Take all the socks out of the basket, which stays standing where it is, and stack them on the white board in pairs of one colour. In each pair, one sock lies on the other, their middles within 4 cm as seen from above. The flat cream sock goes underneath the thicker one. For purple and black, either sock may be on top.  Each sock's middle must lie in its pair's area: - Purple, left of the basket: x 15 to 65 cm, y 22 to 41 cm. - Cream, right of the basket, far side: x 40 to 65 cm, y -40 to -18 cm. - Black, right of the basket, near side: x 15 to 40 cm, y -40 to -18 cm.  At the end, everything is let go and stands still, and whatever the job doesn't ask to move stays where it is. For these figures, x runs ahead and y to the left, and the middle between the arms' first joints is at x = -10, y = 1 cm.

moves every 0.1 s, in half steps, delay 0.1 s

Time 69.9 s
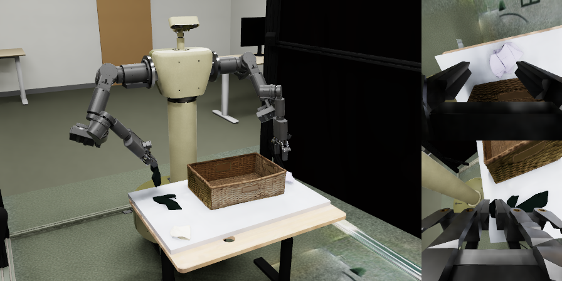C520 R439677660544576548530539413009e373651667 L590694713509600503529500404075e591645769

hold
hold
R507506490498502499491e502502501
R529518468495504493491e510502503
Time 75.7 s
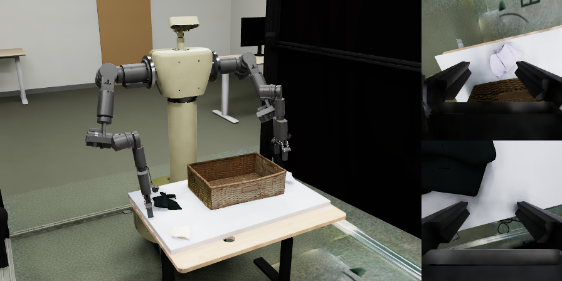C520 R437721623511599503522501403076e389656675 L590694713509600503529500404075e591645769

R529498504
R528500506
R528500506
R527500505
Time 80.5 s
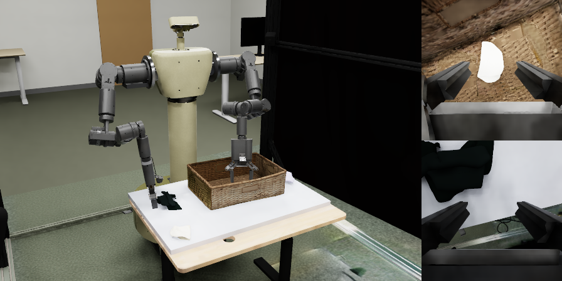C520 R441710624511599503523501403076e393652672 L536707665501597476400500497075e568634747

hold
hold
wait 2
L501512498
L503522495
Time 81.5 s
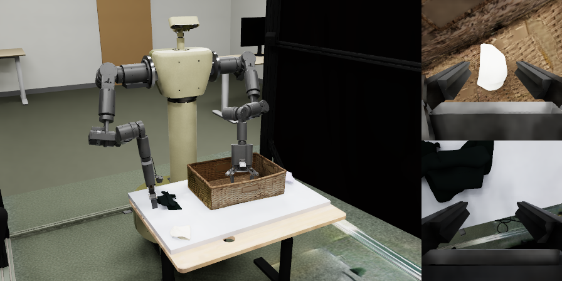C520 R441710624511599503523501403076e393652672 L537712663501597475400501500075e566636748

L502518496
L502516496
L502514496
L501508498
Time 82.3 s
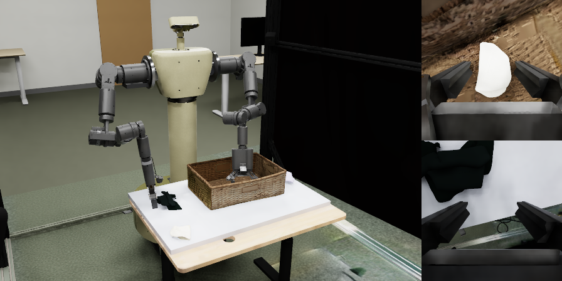C520 R441710624511599503523501403076e393652672 L538717662501597474400501499071e563639749

L498500499500500500495
L497500501500500500495
L500500500500500500495
L500500500500500500495
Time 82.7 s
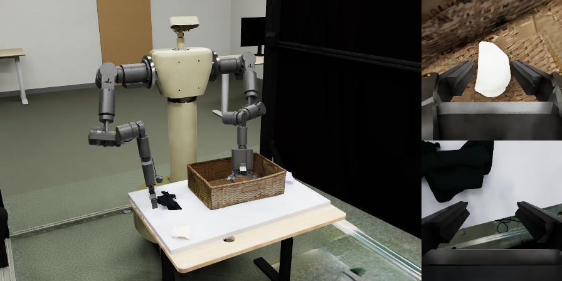C520 R441710624511599503523501403076e393652672 L537717662501597474400501499065e563639749

L500500500500500500495
L500500500500500500495
L500500500500500500495
L500500500500500500495
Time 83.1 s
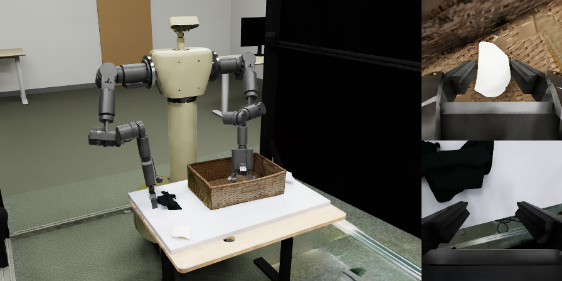C520 R441710624511599503523501403076e393652672 L537717662501597474400501499059e563639749

L500500500500500500495
L500500500500500500495
L500500500500500500495
L500500500500500500495
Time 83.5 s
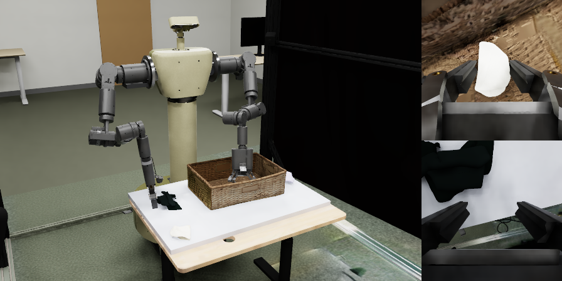C520 R441710624511599503523501403076e393652672 L537717662501597474400501499056e563639749

L500488500500500500507
L500476500
L500472500
L500472500
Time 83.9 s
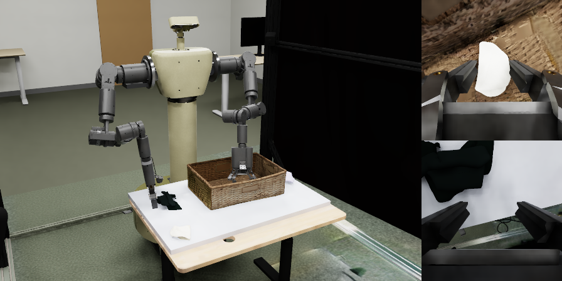C520 R441710624511599503523501403076e393652672 L537713662501597475400501499056e563639749

L500482500
L500494500
hold
hold
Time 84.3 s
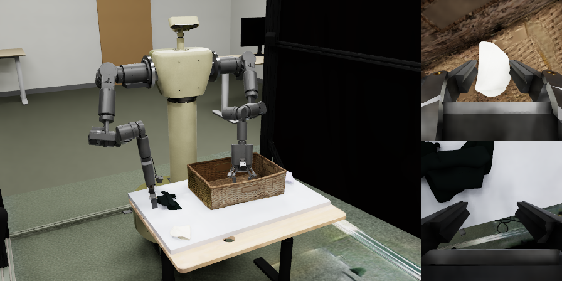C520 R441710624511599503523501403076e393652672 L537711662501597475400501499056e563638748

hold
L497492501500498500500e499494497
L486478504500490500500e499490493
L476462512500482500500e499484488
L472454519498478499500e500482487
L473456522497478496500e501482489
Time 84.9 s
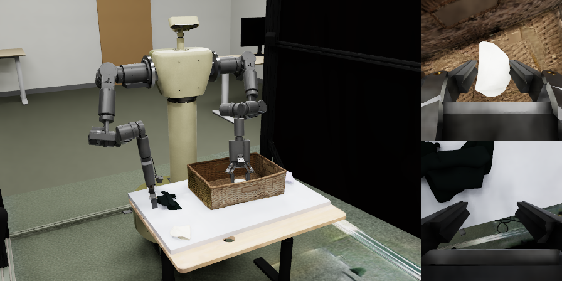C520 R441710624511599503523501403076e393652672 L534705664503597475401500488056e564636747

L477464522499482497500e499484488
L487476516499488497500e499490493
L494492506e501496498
hold
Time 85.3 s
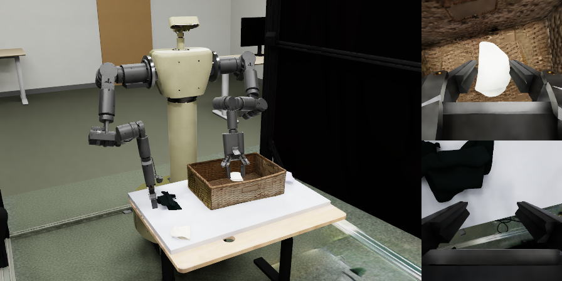C520 R441710624511599503523501403076e393652672 L530699668508596474403502477056e563633745

hold
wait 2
L489522508501490503500e487516507
L463572528503470504500e453544520
L438606548504460502500e425562530
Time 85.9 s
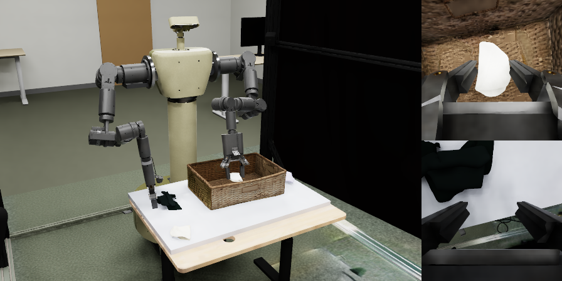C520 R441710624511599503523501403076e393652672 L527705670510596475406501465056e560636746

L441584543502470501500e435550529
L471536521502488501500e470522514
L494506503
hold
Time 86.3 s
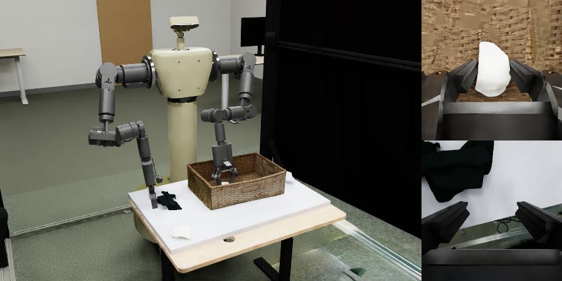C520 R441710624511599503523501403076e393652672 L520716676512597479412501453056e551643750

hold
hold
L500500500500500500522
L500500500500500500522
L500500500500500500518
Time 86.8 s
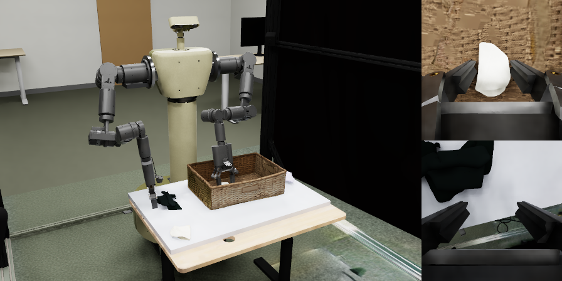C520 R441710624511599503523501403076e393652672 L520716675512597479412501453065e551643750

L500500500500500500506
hold
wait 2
L499488502
L499476502
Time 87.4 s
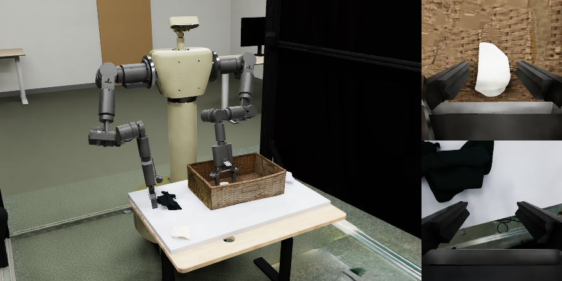C520 R441710624511599503523501403076e393652672 L520716675512597478412501453075e551643750

L499472502
L498472504e483510507
L498472504e479512509
L497486505
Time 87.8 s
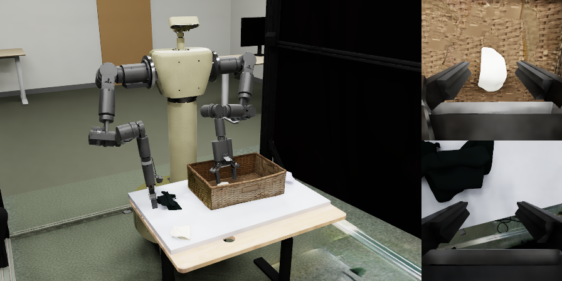C520 R441710624511599503523501403076e393652672 L520709676512597478412501453075e549643750

L499496502
hold
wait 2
L520492506504498500500e510498498
L568470521514492503500e537486490
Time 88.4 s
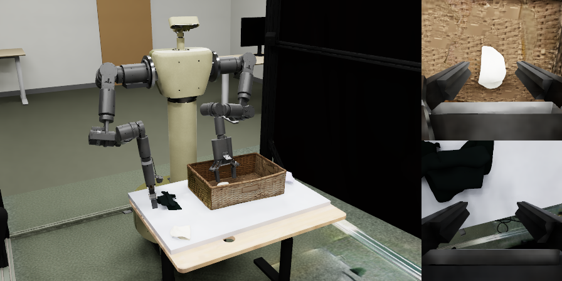C520 R441710624511599503523501403076e393652672 L520708677512597480412501453075e551642749

L614440538524488506500e565472485
L629414546525490509500e579462483
L608408544519494510500e572462488
L568432530511496508500e547472493
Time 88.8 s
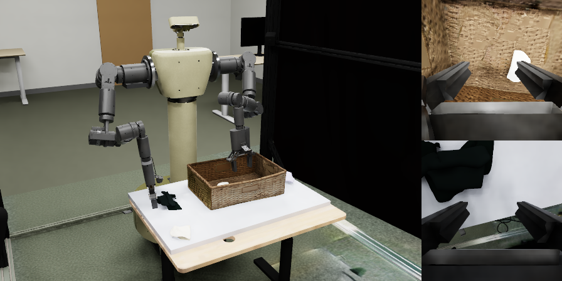C520 R441710624511599503523501403076e393652672 L544693686507600497415504448075e561637747

L527470512504498505500e520488497
L505494503
hold
hold
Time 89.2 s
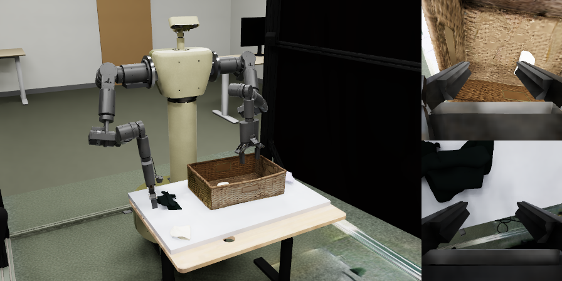C520 R441710624511599503523501403076e393652672 L548689687505600498415504447075e567634747

hold
L543480514502502501500e528494506
L637430546503506506500e592480519
L701384573502510508500e633464535
L666394566498508504500e609462533
L574448531e550480517
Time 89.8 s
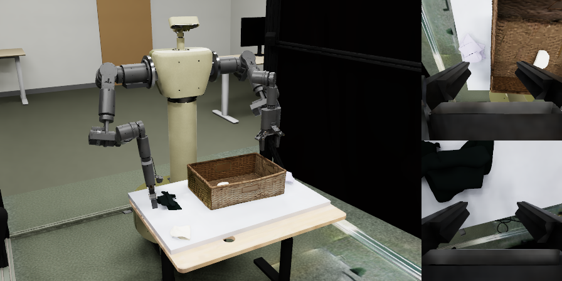C520 R441710624511599503523501403076e393652672 L579670699501600499412501453075e583630751

L515490506
hold
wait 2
R505498503500504500500e506498501
R521492507502512501500e522498505
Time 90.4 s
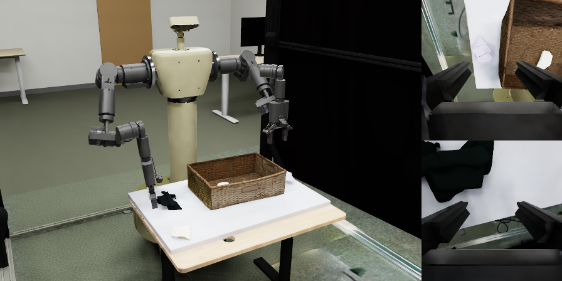C520 R441710624511599503522501402076e395652672 L581669700501600499412501453075e588628753

R540484514503524499500e544498512
R557472521501536498500e560498523
R568466530501544498500e574494531
R573458537503548499500e583488535
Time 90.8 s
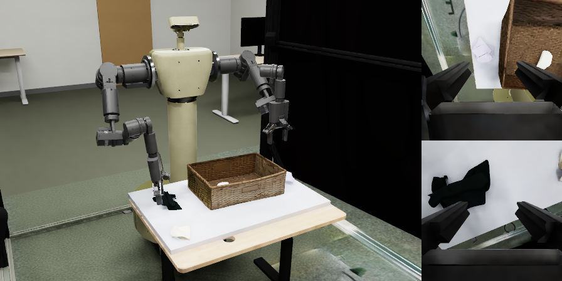C520 R450706628511599502500502400076e403651675 L581669700501600499412501453075e588628753

R575452542504552497500e586482539
R573448546504554497500e586478543
R567448549505554498500e580474545
R557450546505550498500e570472542
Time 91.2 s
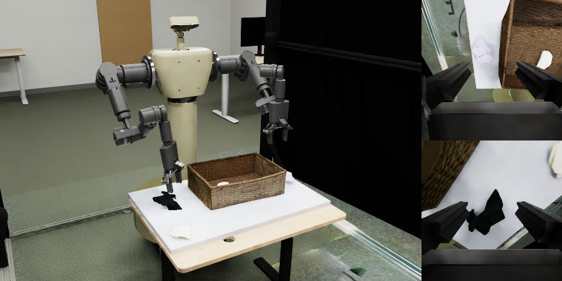C520 R464696636512599500461505408076e419648683 L581669700501600499412501453075e588628753

R545456540505540498500e557474537
R532466533505530498500e543478530
R520480522504518497500e524488519
R509492509501506498500e509496509
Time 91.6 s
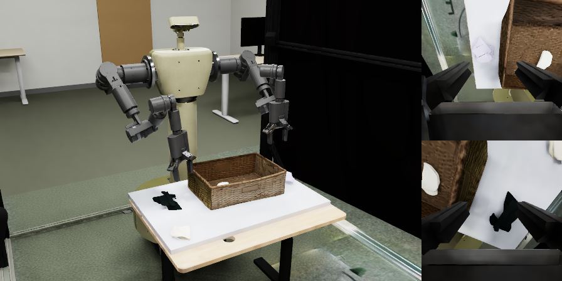C520 R473688644513599500437509422076e430643690 L581669700501600499412501453075e588628753

hold
hold
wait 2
R504500500e500498500
R517496502498500499500e503496499
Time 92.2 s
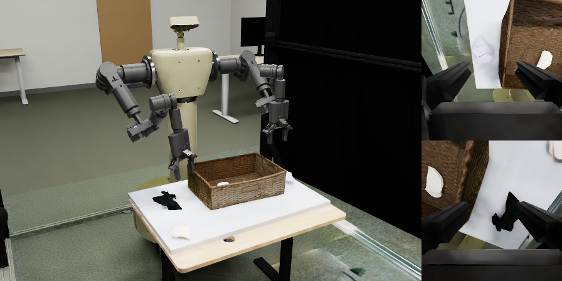C520 R474687644514599500436509424076e431642691 L581669700501600499412501453075e588628753

R536492505495502497500e503494499
R556490510493500496500e504492500
R570490517493500496500e506488497
R580490524491500495500e506488497
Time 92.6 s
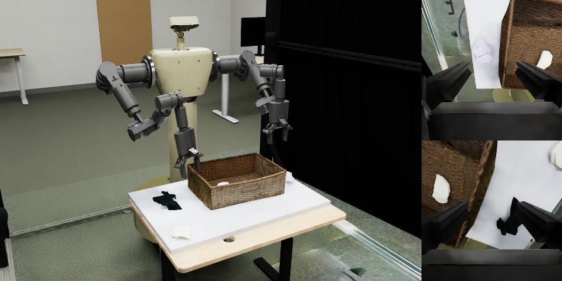C520 R484686647516599496435507425076e432641691 L581669700501600499412501453075e588628753

R585492532491500495500e508486498
R587496542491502495500e508486498
R585502552491504495500e506486497
R580510558494504494500e506484494
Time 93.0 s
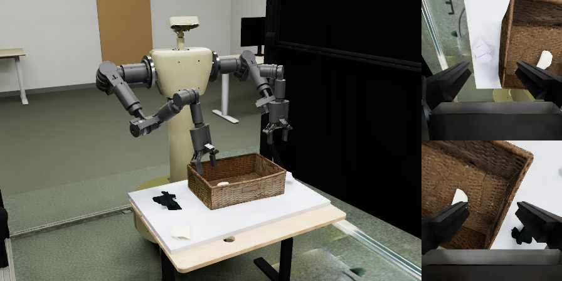C520 R500685654518598490433505426076e434638690 L581669700501600499412501453075e588628753

R570518560496506495500e506484494
R558528561496510498500e506482494
R546536558496512500500e506482492
R534540552496512500500e505484491
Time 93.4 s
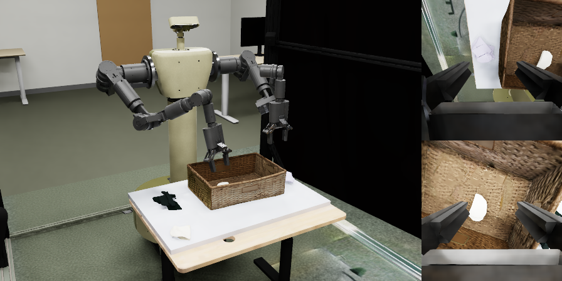C520 R514690667520597486428505431076e435635689 L581669700501600499412501453075e588628753

R522544544497514501500e503484490
R512548533497516501500e503484490
R503546524497518501500e502486492
R497544514497518501500e502488492
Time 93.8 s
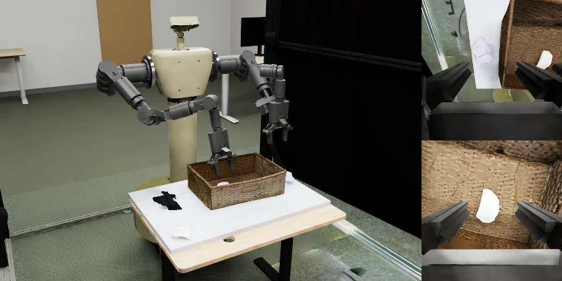C520 R518700675517597482420503441076e435632687 L581669700501600499412501453076e588628753

R494538506497516501500e502488492
R493530501497512501500e501490494
R494522499497510501500e502492496
R496514498497506501500e503494499
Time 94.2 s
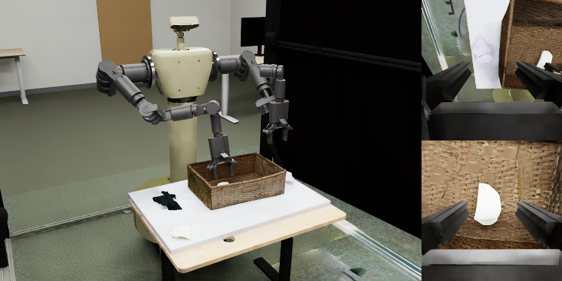C520 R516708677514596478413501451076e435630686 L581669700501600499412501453076e588628753

Re503498499
hold
hold
hold
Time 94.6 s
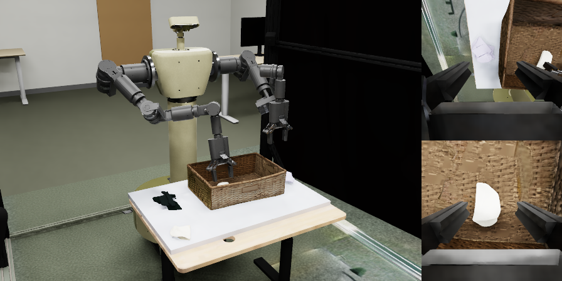C520 R516708676514596477413501452076e436630686 L581669700501600499412501453076e588628753

hold
R505510503497500496500
R510520503494502494500
R512524504492502494500
R512522504492500494500
R505514503
